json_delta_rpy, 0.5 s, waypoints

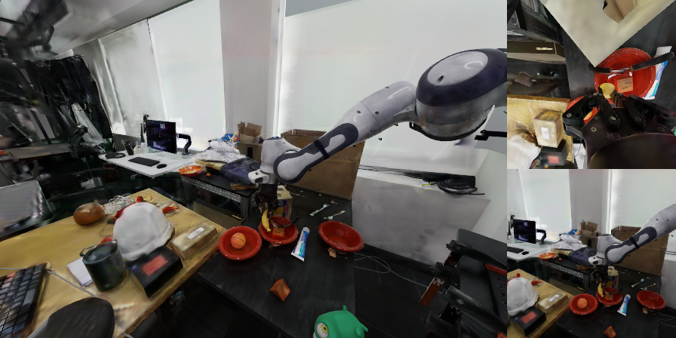R 738 83 112, 4 3 -100, -95 -32 -5, 24. Camera 324 527 565, 70 -62 -36, -66 -75 1

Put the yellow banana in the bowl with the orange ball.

{"arm": {"position": {"x": -25.7, "y": 56.3, "z": 51.5}, "rotation": {"roll": 0.1, "pitch": 0.7, "yaw": -38.2}, "grip": 0.00}}
